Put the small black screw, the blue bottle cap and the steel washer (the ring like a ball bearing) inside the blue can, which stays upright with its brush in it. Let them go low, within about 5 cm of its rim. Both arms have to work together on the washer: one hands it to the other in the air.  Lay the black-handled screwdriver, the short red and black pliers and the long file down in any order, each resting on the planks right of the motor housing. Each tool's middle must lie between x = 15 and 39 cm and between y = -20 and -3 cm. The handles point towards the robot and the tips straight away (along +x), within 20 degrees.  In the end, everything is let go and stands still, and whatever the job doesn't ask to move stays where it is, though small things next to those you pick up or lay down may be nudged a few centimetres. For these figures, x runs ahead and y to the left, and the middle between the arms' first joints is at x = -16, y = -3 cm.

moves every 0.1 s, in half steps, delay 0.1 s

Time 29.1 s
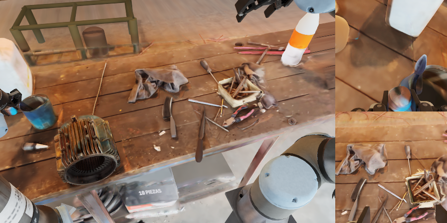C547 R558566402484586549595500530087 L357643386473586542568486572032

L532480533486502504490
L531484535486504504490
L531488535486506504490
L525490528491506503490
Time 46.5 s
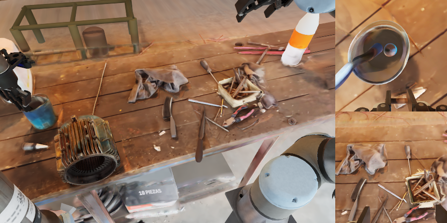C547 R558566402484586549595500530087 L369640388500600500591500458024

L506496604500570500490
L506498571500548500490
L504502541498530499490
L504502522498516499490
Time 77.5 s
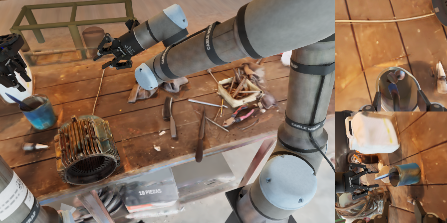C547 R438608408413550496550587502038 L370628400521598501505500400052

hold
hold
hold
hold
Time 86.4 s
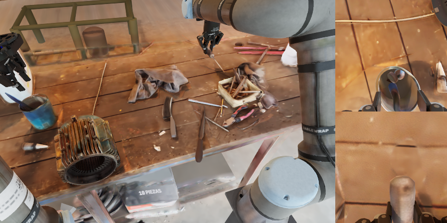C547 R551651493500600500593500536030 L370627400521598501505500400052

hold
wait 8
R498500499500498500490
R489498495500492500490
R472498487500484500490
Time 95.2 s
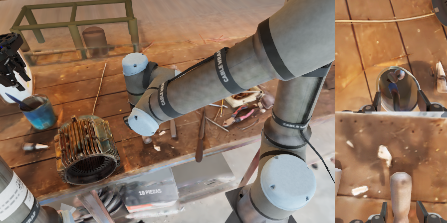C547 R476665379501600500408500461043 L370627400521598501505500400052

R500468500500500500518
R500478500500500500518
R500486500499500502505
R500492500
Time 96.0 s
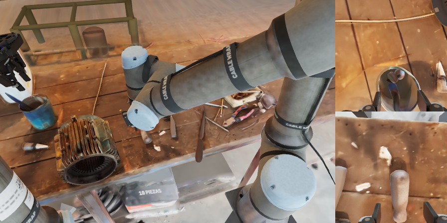C547 R476662379500600499408500461061 L370627400521598501505500400052

hold
R514502510501504498500
R548502535501518498500
R600500570501538498500
R662498606501564498500
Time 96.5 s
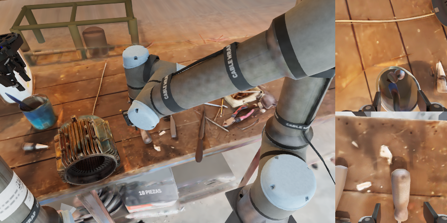C547 R479662381500600500406500465061 L370627400521598501505500400052

R728496630500586500500
R696496605500574500500
R736496603500588500500
R772496589500598500500
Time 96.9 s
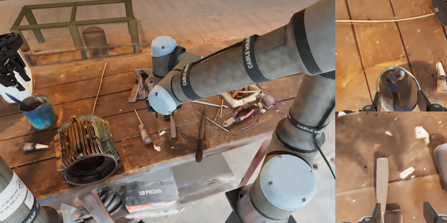C547 R502661395500600500400500495061 L370627400521598501505500400052

R723498565500580500500
R756498550500592500500
R772500528500598500500
R717502514500580500500
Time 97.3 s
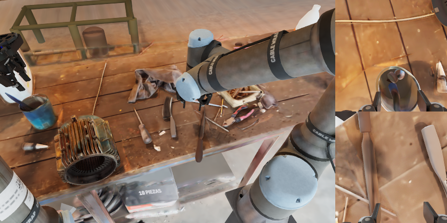C547 R536661404500600500407500537061 L370627400521598501505500400052

R727504496500584500500
R715504479500580500500
R701504471498576499500
R662504470498562499500
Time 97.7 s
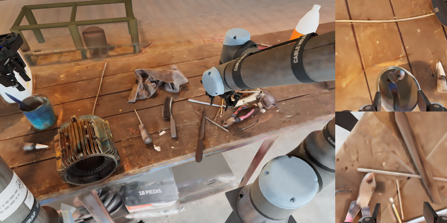C547 R559661404500600500422499563061 L370627400521598501505500400052

R610504475498544499500
R566502482498526499500
R535502490500514500500
R516502494500506500500
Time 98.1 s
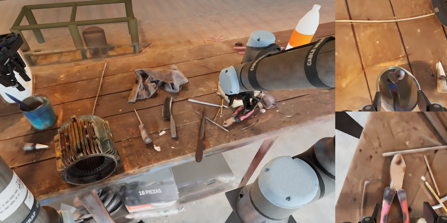C547 R572661401500600500435500576061 L370627400521598501505500400052

R507502496
R505500497
R502500499
hold
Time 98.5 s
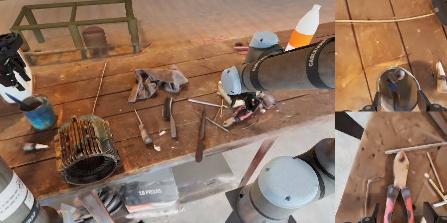C547 R573661401500600500435500576061 L370627400521598501505500400052

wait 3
R498512499
R497522497
R497532497
R497540497
R497542497
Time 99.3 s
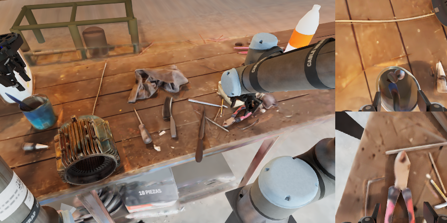C547 R573664400500600500435500576061 L370627400521598501505500400052

R497544497
R499546498
R499546498
R498544499
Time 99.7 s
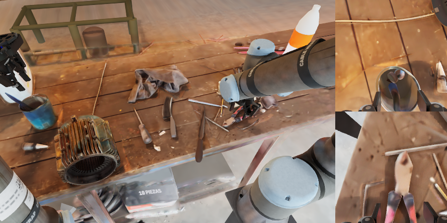C547 R573669400500600500435500576061 L370627400521598501505500400052

R500540500
R500534500
R500528500
R500520500
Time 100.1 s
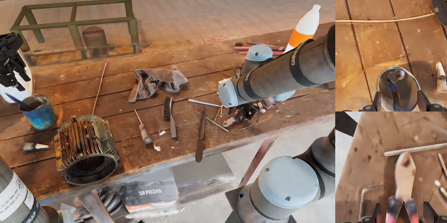C547 R573674400500600500435500576061 L370627400521598501505500400052

R500512500
R500508500
R500504500
R500502500500500500460
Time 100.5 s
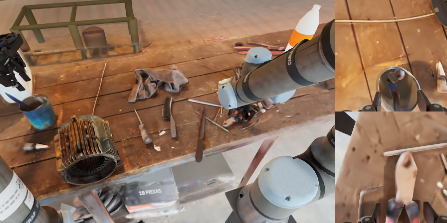C547 R573675400500600500435500576061 L370627400521598501505500400052

R500498500500500500460
R500498500500500500460
hold
R500496500500500500460
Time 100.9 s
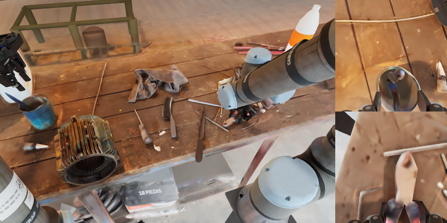C547 R573675400500600500435500576044 L370627400521598501505500400052

R500496500500500500460
R498494499500500500460
R498490499500500500460
R495484496
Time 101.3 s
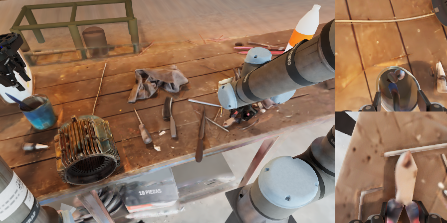C547 R573675399500600500435500576044 L370627400521598501505500400052

R491478495
R485476489
R479478485
R481482486
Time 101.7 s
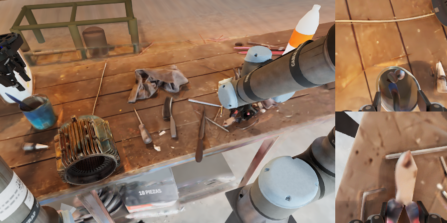C547 R572673399500600500435500576044 L370627400521598501505500400052

R481488482
R481490482
R482492482
R482494482
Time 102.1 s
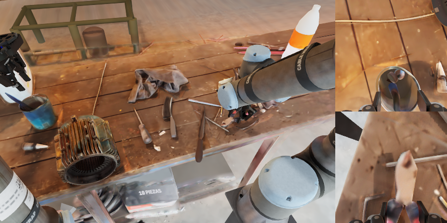C547 R569671396500600500435500576044 L370627400521598501505500400052

R482494482
R484494485
R484494485
R485494487
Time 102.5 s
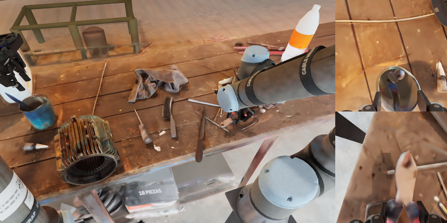C547 R567670394500600500435500576044 L370627400521598501505500400052

R487494488
R488492490
R490492491
R492492491
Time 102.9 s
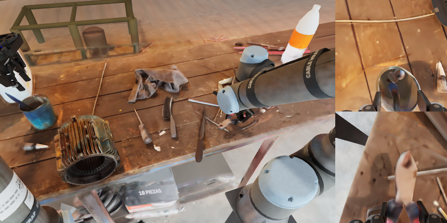C547 R566670393500600500435500576044 L370627400521598501505500400052

R492494493
R494494494
R492488493
R492478493
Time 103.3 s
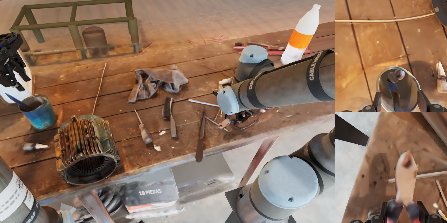C547 R565669392500600500435500576044 L370627400521598501505500400052

R494480494
R495484496
R496488501
R498492501
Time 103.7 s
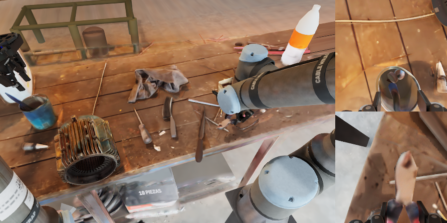C547 R565667391500600500435500576044 L370627400521598501505500400052

R498496501
R498496501
hold
hold
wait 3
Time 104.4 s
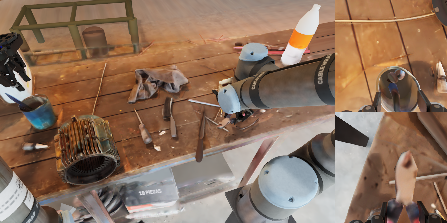C547 R564666391500600500435500576044 L370627400521598501505500400052

hold
R499502502
R497500503500504500490
R489498507500508500490
R484496512500514500490
R474494515500520500490
R467492519500526500490
R460492523500532500490
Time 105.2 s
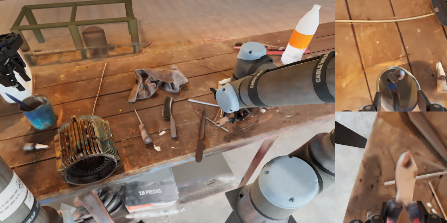C547 R561666393499600500441500581044 L370627400521598501505500400052

R452490527500538500490
R443488531500544500490
R436486533498548499490
R429486535498554499490
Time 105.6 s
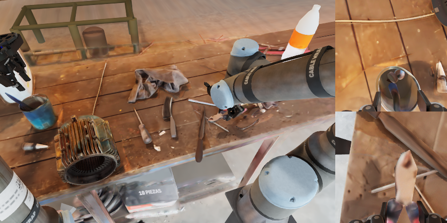C547 R555664397499600500456499590044 L370627400521598501505500400052

R422484537498558499490
R416484537500560500490
R409484537500564500490
R405484536500566500490
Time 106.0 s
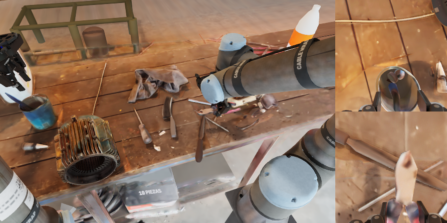C547 R545662402500600500480500598044 L370627400521598501505500400052

R400484534500570500490
R396484533500572500490
R393484530500572500490
R389484527498574499490
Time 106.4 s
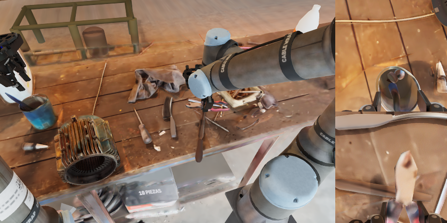C547 R533660406499600500509500600044 L370627400521598501505500400052

R388486525498574499490
R385486522498574499490
R384488517500574500490
R383488513500572500490
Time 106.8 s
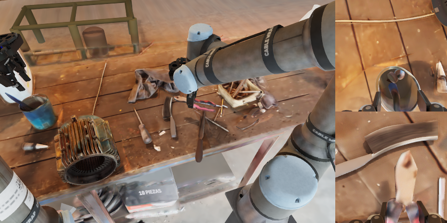C547 R521658408500600500536500593044 L370627400521598501505500400052

R384490511500572500490
R387490508500570500490
R390490504498568499490
R393492501498566499490
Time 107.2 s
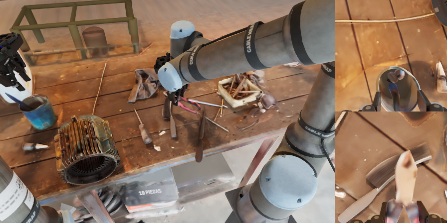C547 R505657410500600500564500577044 L370627400521598501505500400052

R398492498498562499490
R403494496500560500490
R408496493500556500490
R415496491501552498490
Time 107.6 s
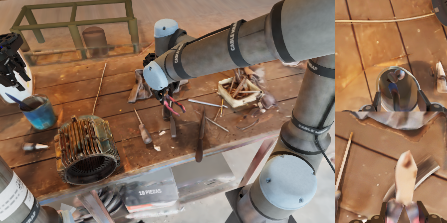C547 R494656410499600500581500558044 L370627400521598501505500400052

R423496491501546498490
R431498492501542498490
R440498492500536500490
R450500493500530500490
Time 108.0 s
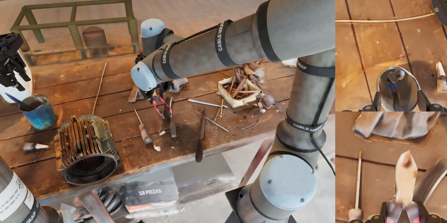C547 R485655409500600500590500543044 L370627400521598501505500400052

R461500492498524499490
R473500494498518499490
R483500495498510499490
R490500497500506500490
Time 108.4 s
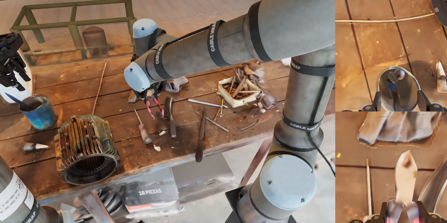C547 R481655408500600500594500535044 L370627400521598501505500400052

R496502499
hold
hold
hold
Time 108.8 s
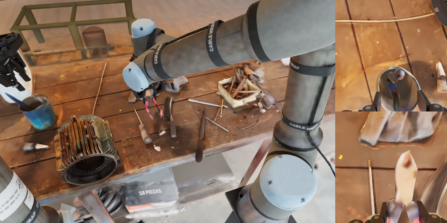C547 R481655408500600500594500534044 L370627400521598501505500400052

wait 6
R500508500
R500520500
R498530499
R498536499
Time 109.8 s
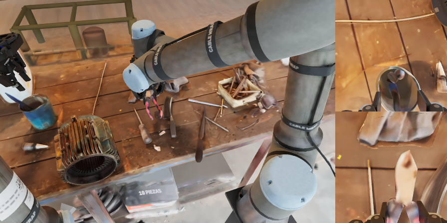C547 R481657408500600500594500534044 L370627400521598501505500400052

R498540499
R500542500
R500542500
R500542500500502500490
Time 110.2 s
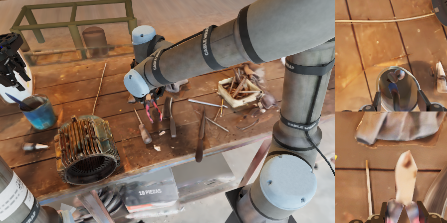C547 R481662408500600500594500534044 L370627400521598501505500400052

R500542500
R500542500
R500544500
R500544500
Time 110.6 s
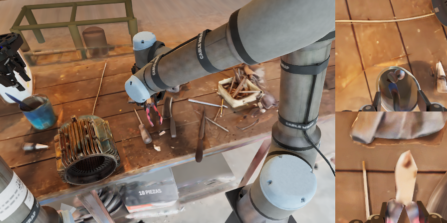C547 R481667408500600500594500534044 L370627400521598501505500400052

R499542502
R499538502
R499532502
R500528500
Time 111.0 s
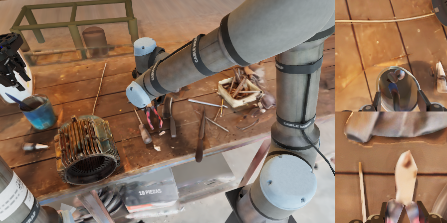C547 R481672408500600500594500534044 L370627400521598501505500400052

R500522500
R500518500
R500512500
R500508500
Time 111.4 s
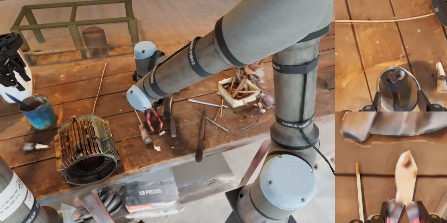C547 R481674408500600500594500534044 L370627400521598501505500400052

R500504500500500500514
R500500500500500500513
R499500502500500500513
R499498502500500500513
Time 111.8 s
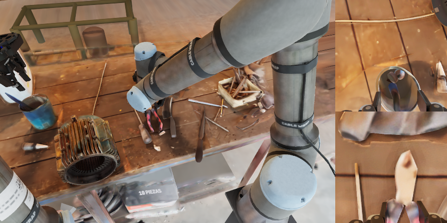C547 R481675408500600500594500534052 L370627400521598501505500400052

R499498502500500500510
hold
R500490500
R500484500
R500474500
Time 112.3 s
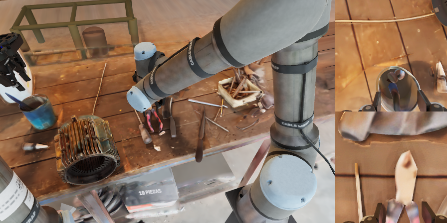C547 R481675408500600500594500534057 L370627400521598501505500400052

R498466501
R498462501
R498460501
R500460500
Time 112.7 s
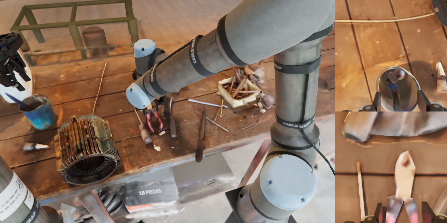C547 R481671408500600500594500534057 L370627400521598501505500400052

R500460500
R500460500500500500481
R500458500500500500481
R500468500500500500482
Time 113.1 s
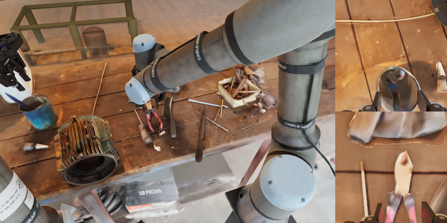C547 R481667408500600500594500534057 L370627400521598501505500400052

R498476499
R498486499
R498492501
R498494501
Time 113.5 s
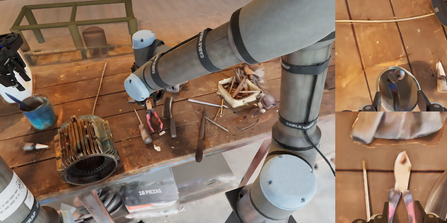C547 R481664408501600500594499534038 L370627400521598501505500400052

R500496500
R500496500
hold
hold
R511494491500504500500
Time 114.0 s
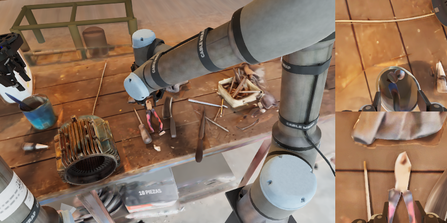C547 R481663408500600500594500534038 L370627400521598501505500400052

R540482466500514500500
R584468429500526500500
R634458390500540500500
R680458354500554500500
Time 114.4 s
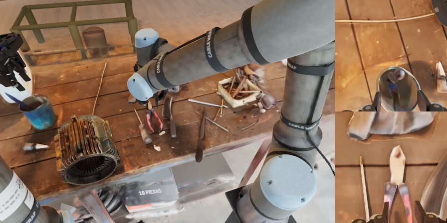C547 R489660401500600500597500525038 L370627400521598501505500400052

R716470331500562500500
R675484365500550500500
R683504363500552500500
R677522372498550499500
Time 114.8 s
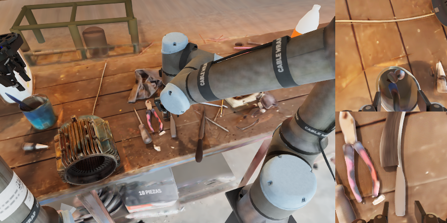C547 R509656385500600500600500504038 L370627400521598501505500400052

R668534380498548499500
R638536402498540499500
R596530433500528500500
R558522459500516500500
